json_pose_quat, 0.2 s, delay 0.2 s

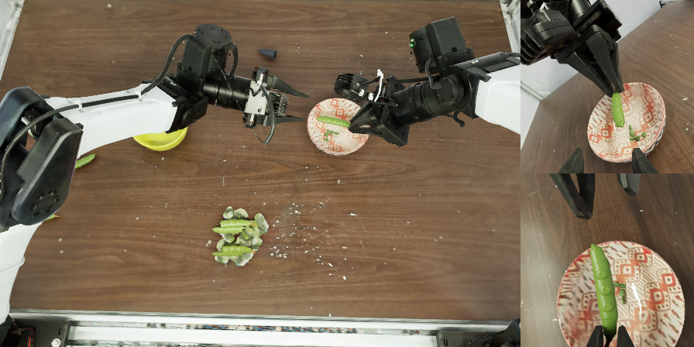R 374 -177 85, 10 60 -79, 96 -25 -7, 9. L 397 -72 103, -9 -97 -24, -81 21 -55, 35. Camera 31 -19 726, 36 2 -93, 3 -100 -1
{"right": {"position": [0.374, -0.177, 0.085], "rotation": [0.222, -0.756, -0.568, -0.236], "gripper": 0.009}, "left": {"position": [0.397, -0.072, 0.103], "rotation": [0.311, 0.333, -0.712, 0.534], "gripper": 0.035}}

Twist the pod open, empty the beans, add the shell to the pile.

{"right": {"position": [0.380, -0.175, 0.090], "rotation": [0.222, -0.751, -0.569, -0.251], "gripper": 0.006}, "left": {"position": [0.397, -0.071, 0.102], "rotation": [0.312, 0.334, -0.714, 0.531], "gripper": 0.036}}
